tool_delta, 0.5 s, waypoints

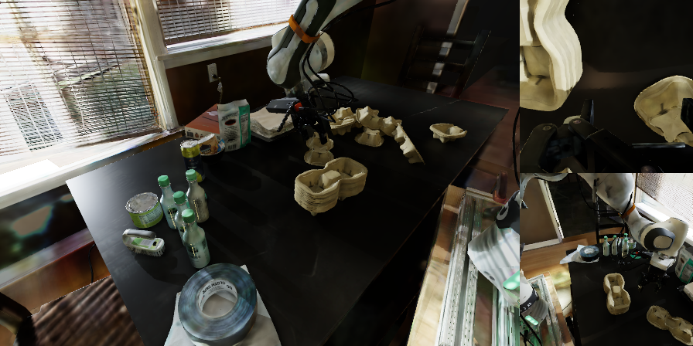R 169 418 750, 32 94 -12, -52 28 80, 83. Camera 540, -2 58 81, 100 4 0

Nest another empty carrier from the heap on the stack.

R464567493503483579499
